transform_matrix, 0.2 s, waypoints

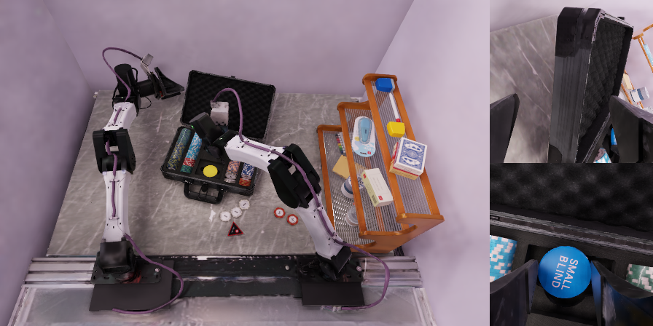R 457 50 77, 82 -2 -57, -3 -100 -1, 49. L 647 206 124, 48 -88 -7, -52 -34 78, 86. Camera -187 -1 951, 52 -4 -85, -1 -100 4
right matrix: 0.565 -0.032 0.825 0.457 -0.030 -0.999 -0.018 0.050 0.825 -0.015 -0.566 0.077; gripper: 0.049
left matrix: 0.711 -0.518 0.476 0.647 0.336 -0.343 -0.877 0.206 0.618 0.783 -0.070 0.124; gripper: 0.086

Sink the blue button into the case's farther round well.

right matrix: 0.514 -0.090 0.853 0.449 -0.036 -0.996 -0.084 0.046 0.857 0.012 -0.515 0.059; gripper: 0.038
left matrix: 0.712 -0.517 0.475 0.647 0.336 -0.343 -0.877 0.206 0.617 0.784 -0.070 0.124
